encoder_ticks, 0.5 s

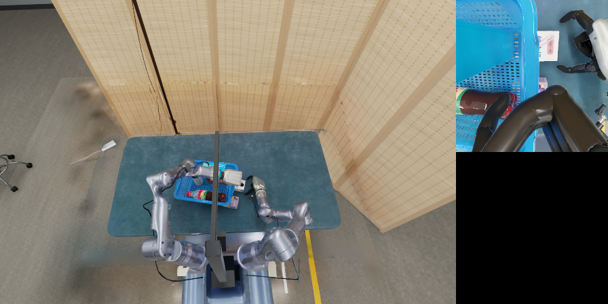R joints 38 -102 22 -83 -35 57 -20, 442 -142 19, 18 87 -47, 98 -21 0, 93, tips -41 72 130, -49 150 129, -45 78 79, -57 79 65, -69 78 50. L joints -93 -80 5 -61 126 52 -22, 401 -59 167, 0 0 -100, -22 -98 0, 59, tips 17 85 126, 34 135 138, 36 77 86, 48 79 70, 62 79 57. Camera -174 -38 1380, 54 1 -84, -1 -100 -1
2477,888,2298,1099,1653,2693,1820,93,-41,72,130,-49,150,129,-45,78,79,-57,79,65,-69,78,50,990,1136,2104,1354,3481,2639,1798,59,17,85,126,34,135,138,36,77,86,48,79,70,62,79,57

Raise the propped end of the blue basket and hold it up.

2509,851,2311,1118,1680,2713,1796,91,-41,72,130,-49,150,129,-45,78,79,-57,79,65,-69,78,49,1007,1100,2103,1381,3479,2637,1816,56,17,85,126,34,135,138,36,77,86,48,79,70,62,79,57
